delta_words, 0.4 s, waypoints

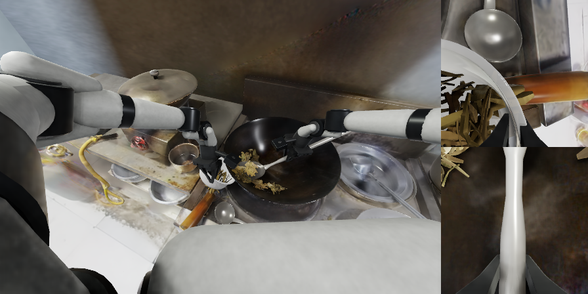R 257 533 430, -23 97 -3, -27 -4 96, 15. L -45 502 314, 5 90 -44, -51 -35 -79, 6. Base. Camera 678, -2 73 68, 100 3 0

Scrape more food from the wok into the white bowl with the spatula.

R left 4 near 1 tipleft 1 close 15 L right 0 close 6 B500500500
